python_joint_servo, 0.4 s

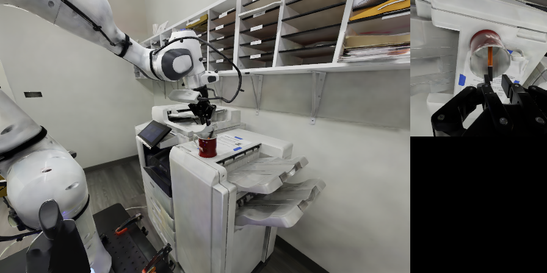R joints 2 -23 -4 -136 2 135 -7, 516 -12 160, 35 4 -94, -4 100 2, 26. Camera 5 -466 329, 70 63 -33, 67 -75 0
arm.servo_j([0.026, -0.402, -0.063, -2.380, 0.043, 2.352, -0.124])
arm.gripper.move(0.026)

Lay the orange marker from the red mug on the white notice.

arm.servo_j([0.043, -0.301, -0.078, -2.438, 0.083, 2.503, -0.154])
